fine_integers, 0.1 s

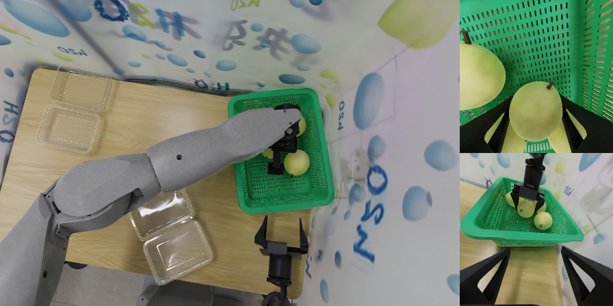R 364 -252 107, 93 -2 -36, 10 -95 29, 89. L 579 -203 42, -12 -1 -99, -7 100 0, 76. Camera 428 -91 842, 14 2 -99, 15 -99 0
36359,-25157,10681,24163,3675,16558,8934,57902,-20250,4163,1014,-30175,64,7574

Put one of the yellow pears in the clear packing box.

36359,-25157,10681,24163,3675,16558,8934,58007,-20198,4467,1050,-30169,64,7070
